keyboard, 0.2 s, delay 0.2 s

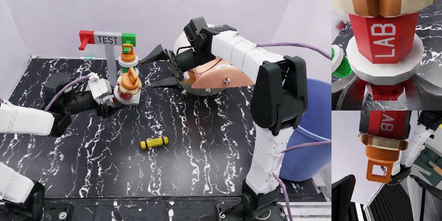R -22 433 555, -88 43 -17, 41 54 -73, 66. L -113 543 566, 89 7 45, 38 41 -83, 46. Camera 708, 4 72 69, 100 -6 0

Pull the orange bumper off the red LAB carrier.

R> d1 f5 s14 i11 q5 l7 L> f13 s17 e3 j4 x46
